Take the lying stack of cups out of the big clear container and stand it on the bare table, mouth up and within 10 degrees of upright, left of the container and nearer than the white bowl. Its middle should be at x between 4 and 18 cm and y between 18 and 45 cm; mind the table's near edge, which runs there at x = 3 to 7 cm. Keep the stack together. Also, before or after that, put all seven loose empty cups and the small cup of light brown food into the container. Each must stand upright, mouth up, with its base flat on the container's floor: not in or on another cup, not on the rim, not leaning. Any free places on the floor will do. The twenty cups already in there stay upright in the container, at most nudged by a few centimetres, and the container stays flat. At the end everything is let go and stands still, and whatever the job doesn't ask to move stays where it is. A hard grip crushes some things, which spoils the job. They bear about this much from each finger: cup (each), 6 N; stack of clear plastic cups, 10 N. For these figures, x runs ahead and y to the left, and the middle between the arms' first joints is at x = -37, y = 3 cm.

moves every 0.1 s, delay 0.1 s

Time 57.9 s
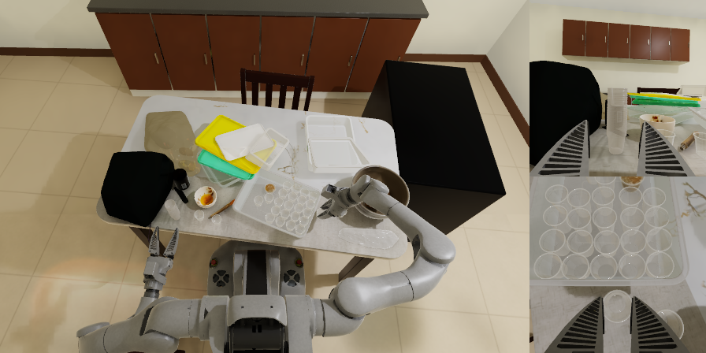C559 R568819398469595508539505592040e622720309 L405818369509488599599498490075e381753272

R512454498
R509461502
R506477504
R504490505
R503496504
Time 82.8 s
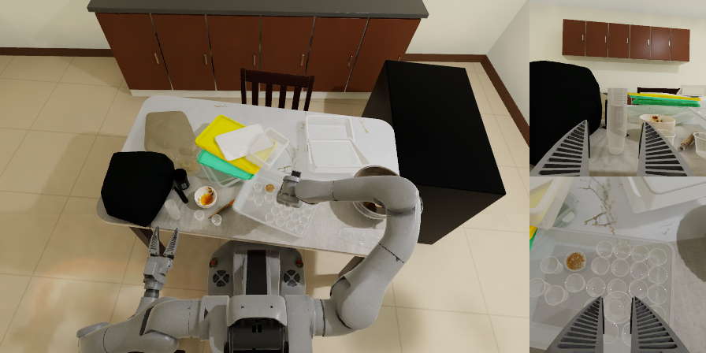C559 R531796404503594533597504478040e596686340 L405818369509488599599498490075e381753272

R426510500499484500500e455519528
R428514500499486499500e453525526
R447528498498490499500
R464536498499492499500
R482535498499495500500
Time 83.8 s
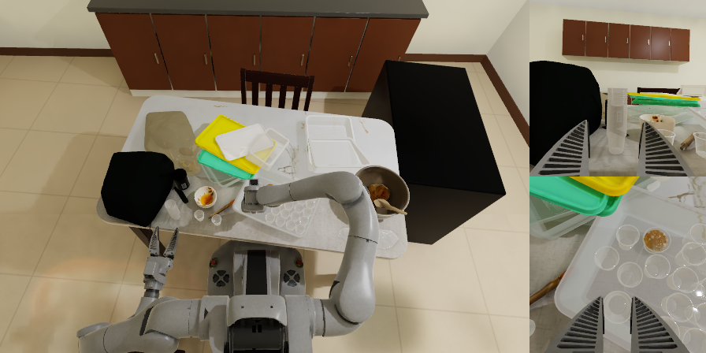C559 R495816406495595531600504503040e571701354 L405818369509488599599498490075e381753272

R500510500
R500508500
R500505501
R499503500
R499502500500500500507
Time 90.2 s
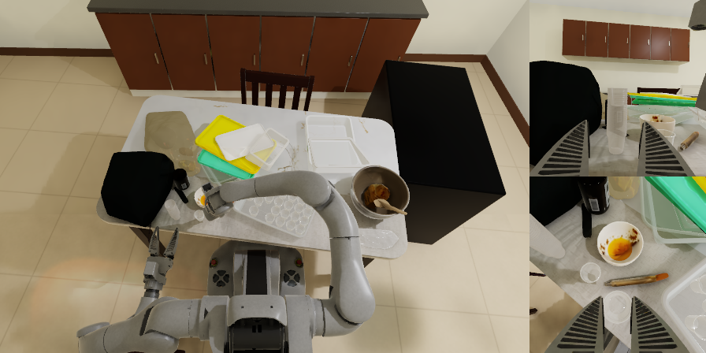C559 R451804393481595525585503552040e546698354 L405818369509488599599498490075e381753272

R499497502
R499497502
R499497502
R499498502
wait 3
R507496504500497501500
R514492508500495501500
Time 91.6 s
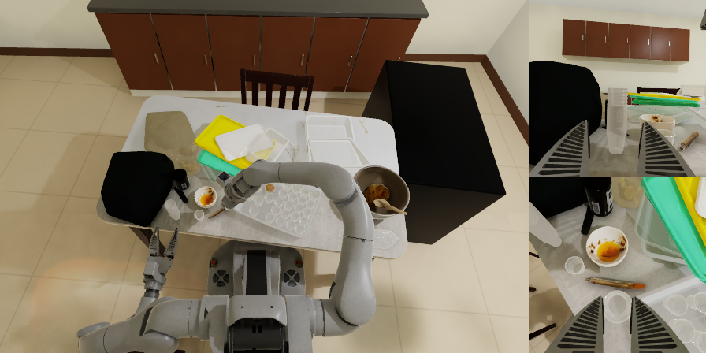C559 R464798401473594520568504573040e561692354 L405818369509488599599498490075e381753272

R543524518499484499500e526525498
R525530505497490500500
R513528499498494499500
R504517498
R502509496
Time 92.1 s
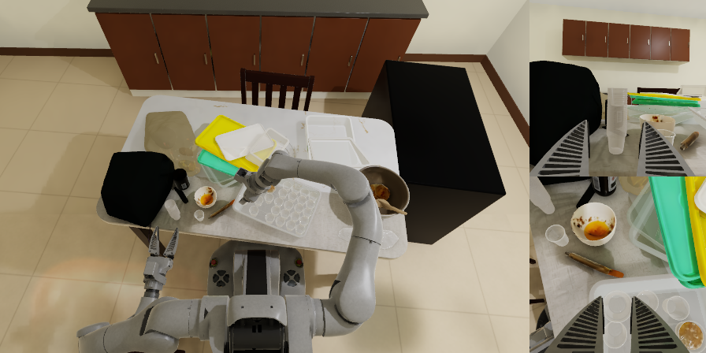C559 R480805409470595512546503589040e572699353 L405818369509488599599498490075e381753272

R502505497
R502505498
R502504498
R502504498
R502503498
R501503499
hold
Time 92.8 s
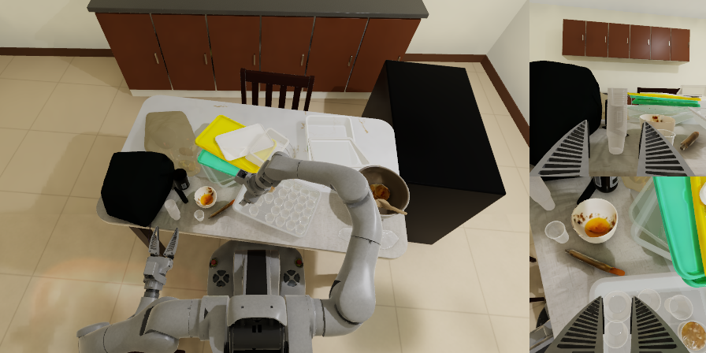C559 R480807408470595512546503589040e572700353 L405818369509488599599498490075e381753272

hold
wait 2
R500504501
R500509501
R500515500
R500519500
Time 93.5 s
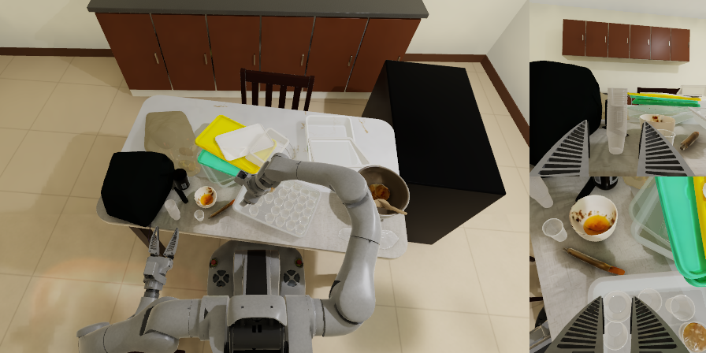C559 R480810409470595512545503589040e572701353 L405818369509488599599498490075e381753272

R500519500
R500517499
R499513499
R499510499
R500507500
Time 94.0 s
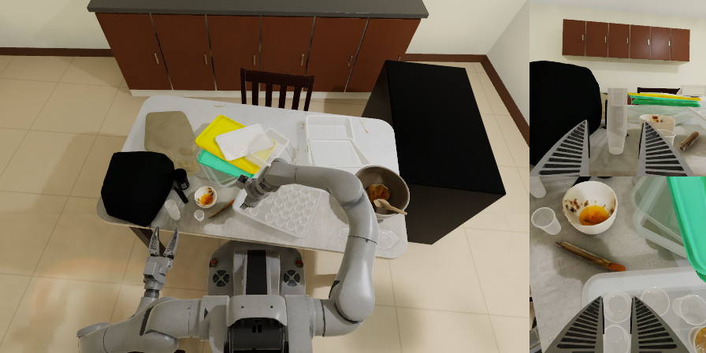C559 R480818409470595511545504589040e571706354 L405818369509488599599498490075e381753272

R500505500
R500503500
Re501506500
R500501500500501500507e501506500
R501500500500501500507
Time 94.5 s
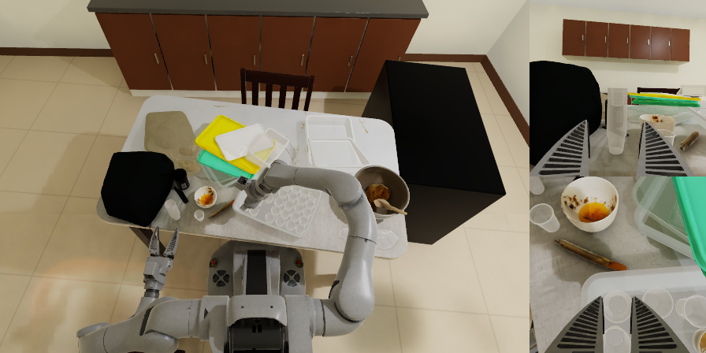C559 R480820409470595512545503589042e571708354 L405818369509488599599498490075e381753272

R500499500499500500505
hold
hold
hold
hold
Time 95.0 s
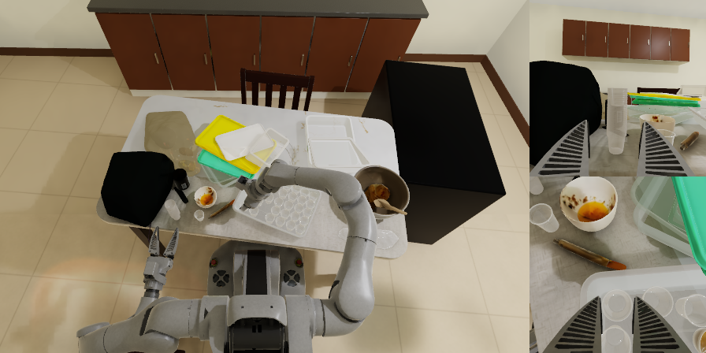C559 R480820409470595511546504589047e571708354 L405818369509488599599498490075e381753272

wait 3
R501492499
R501484499
R495469497500503500500
R489458494500505500500
R469465488501508500507
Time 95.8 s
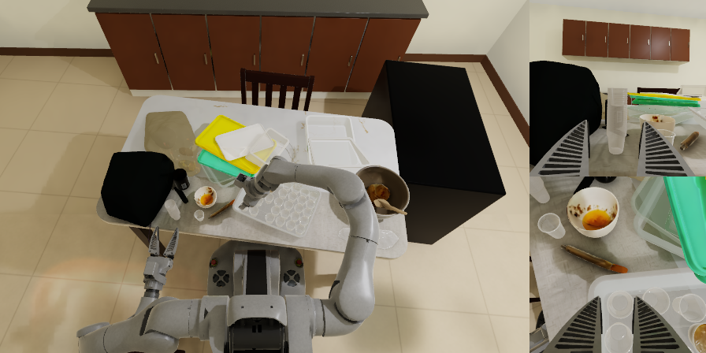C559 R479812407471595511548504588047e570705354 L405818369509488599599498490075e381753272

R453478484501512500507e471506505
R442492478500514500500e459518505
R442505475499516499500
R439506476499516500500
R437504477500515501500
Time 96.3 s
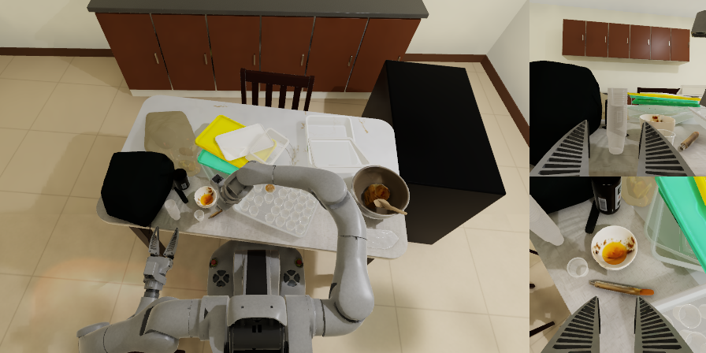C559 R455803400475595519568503573053e554707355 L405818369509488599599498490075e381753272

R446509482500512500500
R454514486499509500500
R470516492499506500500
R483517496499503500500
R493512498e491502497
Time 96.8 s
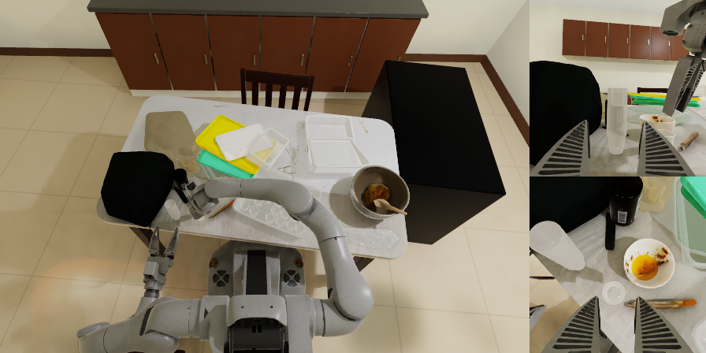C559 R434807396478595523579503561053e533714351 L405818369509488599599498490075e381753272

R499506498e498497499
hold
hold
hold
hold
hold
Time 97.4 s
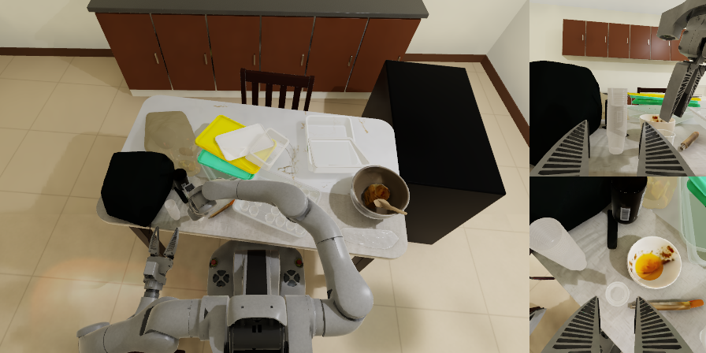C559 R433810395478595523580504560053e530714350 L405818369509488599599498490075e381753272

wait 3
R499506502
R498511504
R496516504
R495520504
R495520503
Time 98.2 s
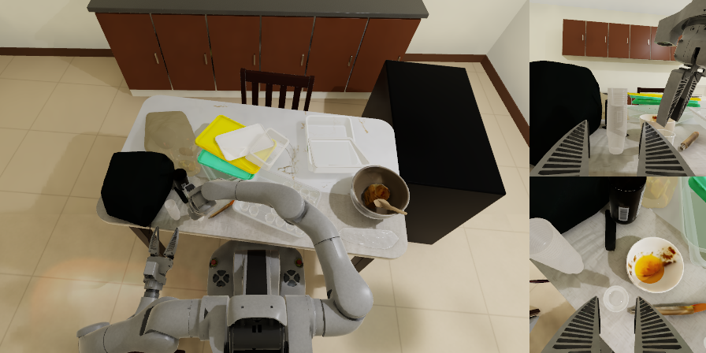C559 R432813397478595523580504560053e528717348 L405818369509488599599498490075e381753272

R496519502
R497515501
R498511500
R499508499
R500506499e500510498
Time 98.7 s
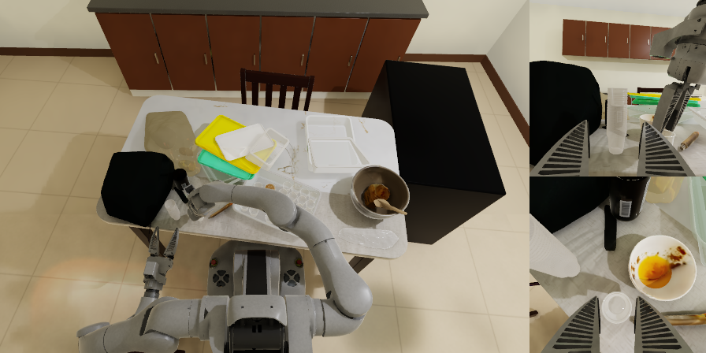C559 R430820399478595523580504560053e524722346 L405818369509488599599498490075e381753272

R501504499e501509499
R501504498
R501502500500500500487
R500501500500500500487
R500501499500500500495
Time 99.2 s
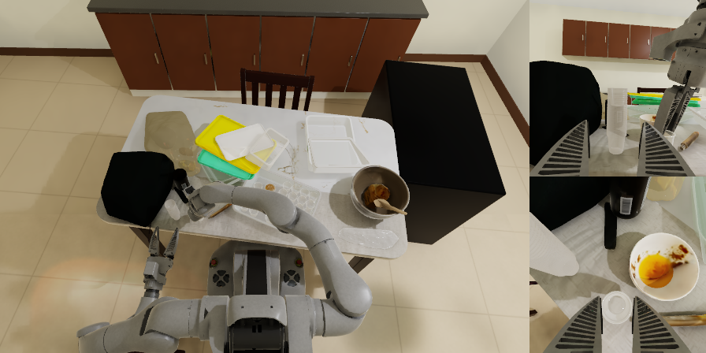C559 R430821399479595523580504560046e524724345 L405818369509488599599498490075e381753272

hold
hold
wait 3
R502491497
R503483495
R506467493
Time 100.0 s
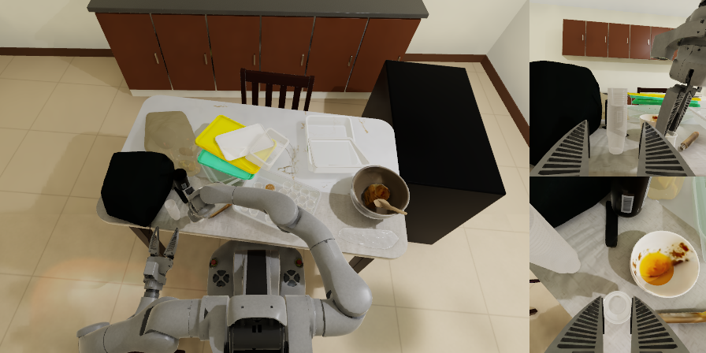C559 R431820397479595523580504560041e525723346 L405818369509488599599498490075e381753272

R509456492
R509459494
R508467497
R504481499
R502492502e503488502
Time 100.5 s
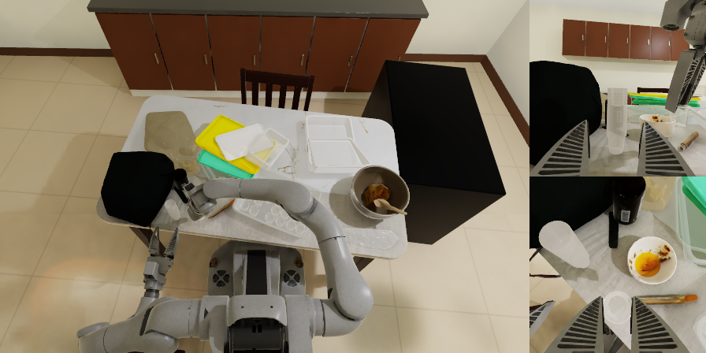C559 R434805393479595522580504560041e532714351 L405818369509488599599498490075e381753272

R500497501e501491501
R500497502
hold
hold
hold
hold
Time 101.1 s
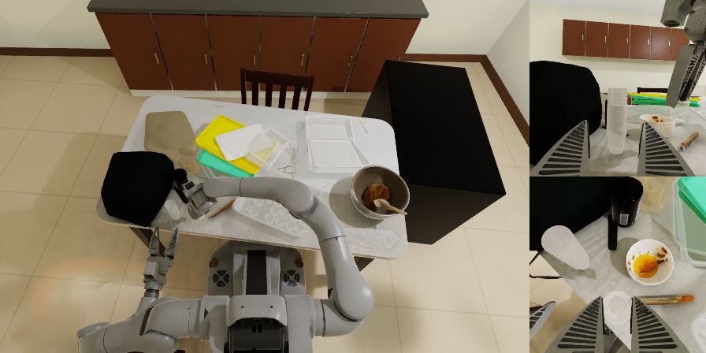C559 R434802393478595523580504560041e534711351 L405818369509488599599498490075e381753272

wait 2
R509497501
R519493503500498500500
R539489508500495500500
R553488512501493500500e554472510
R567491515501490500500e565474506
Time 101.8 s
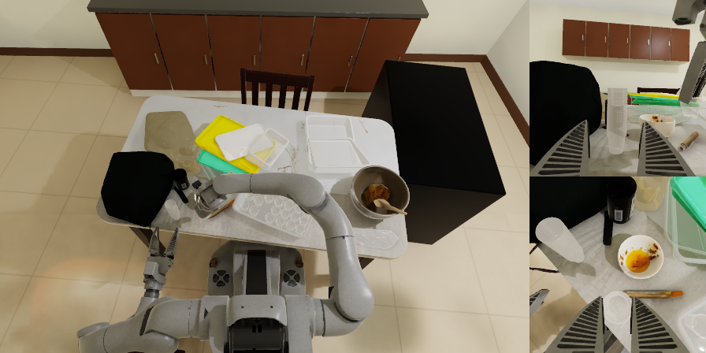C559 R441800393477595521577504563041e541708353 L405818369509488599599498490075e381753272

R572490517501487500500
R577495516500487500500
R578498515500487500500
R577501513500487500500e563512484
R576503512500488500500e558518480
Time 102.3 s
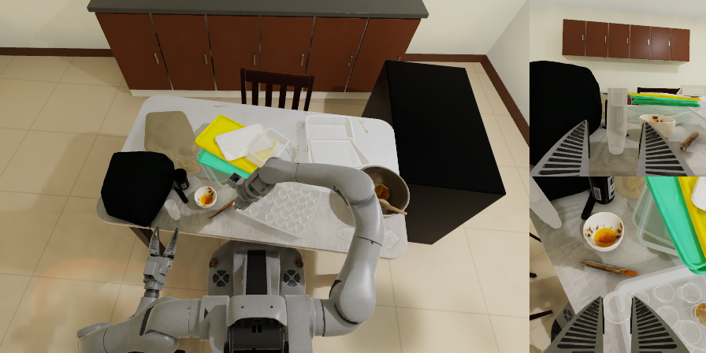C559 R478798400472595516558503581041e575700352 L405818369509488599599498490075e381753272

R566515507498491500500
R554523505498493500500
R532524502499496500500
R516524499499498500500
R504514499
